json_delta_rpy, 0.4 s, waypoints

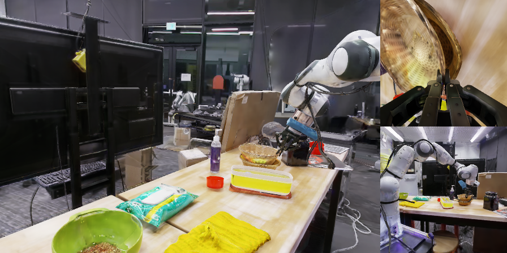R 605 -376 107, 36 25 -90, -72 -54 -43, 5. Camera -21 611 420, 80 -58 -18, -58 -81 3

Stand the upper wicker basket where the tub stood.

{"arm": {"position": {"x": -10.9, "y": 2.3, "z": 68.7}, "rotation": {"roll": 0.1, "pitch": 1.4, "yaw": 0.0}, "grip": 0.00}}
